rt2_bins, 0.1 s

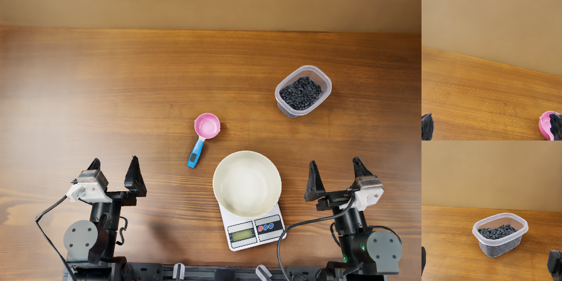R 245 -227 209, 99 12 -2, 12 -99 -3, 88. L 245 248 189, 100 -1 -9, 1 -97 23, 88. Camera 71 33 827, 34 1 -94, 2 -100 0

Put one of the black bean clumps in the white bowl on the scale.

0 130 129 134 132 137 128 14 128 128 128 128 128 128 0
